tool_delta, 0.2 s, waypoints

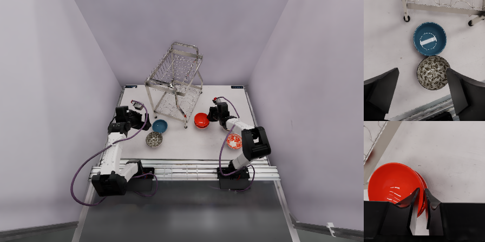R 185 895 577, -35 62 70, 94 25 25, 10. L -253 779 458, 33 67 66, 93 -14 -33, 85. Camera 982, -1 86 52, 100 2 0

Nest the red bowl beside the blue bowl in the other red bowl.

R499500500500500500535 L500500500
